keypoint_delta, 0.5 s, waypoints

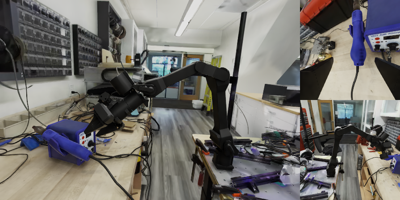R -176 213 469, -73 62 -27, 10 49 87, 85. Camera 367, 1 19 98, 100 -5 0

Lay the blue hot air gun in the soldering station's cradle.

R504486502498497496499502503
